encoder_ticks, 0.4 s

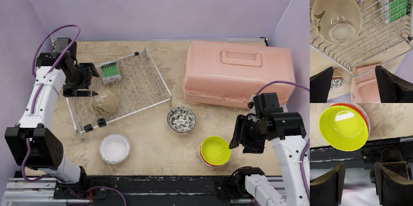R joints 3 50 59 -84 -7 19, 111 -263 176, 22 14 -96, -25 -95 -20, 46. L joints -1 90 89 -69 3 -92, 349 250 207, 31 -6 -95, 95 0 31, 70. Camera -148 5 966, 48 2 -88, 0 -100 -2
2083,2617,2718,1092,1967,2269,46,2031,3076,3061,1258,2079,1006,70

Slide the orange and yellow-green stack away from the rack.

done
